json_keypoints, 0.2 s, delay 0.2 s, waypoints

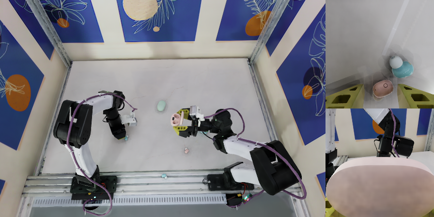R 214 -65 201, 17 99 0, 99 -17 -2, 58. L 239 209 17, -28 -10 -96, -88 -38 29, 32. Camera -179 -9 961, 52 0 -86, -2 -100 -1
{"right": {"points": [193.6, -182.8, 201.2, 175.4, -57.9, 202.2, 252.5, -71.2, 200.5]}, "left": {"points": [271.6, 221.3, 131.8, 215.9, 199.7, 24.6, 261.2, 219.1, 9.5]}}

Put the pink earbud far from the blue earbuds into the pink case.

{"right": {"points": [193.7, -182.9, 200.6, 195.2, -61.4, 201.6, 232.3, -67.7, 200.9]}, "left": {"points": [271.4, 219.7, 131.1, 221.6, 200.1, 21.8, 257.2, 214.9, 10.4]}}
